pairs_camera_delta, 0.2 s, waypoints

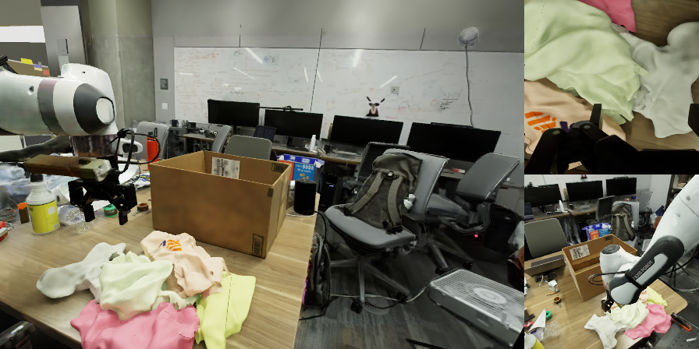R -381 116 529, -6 96 27, -100 -8 4, 77. Camera 464, 9 -96 -26

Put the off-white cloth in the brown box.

position x=-20 y=+12 z=+9 rotation rx=+0.2 ry=-0.8 rz=+0.2
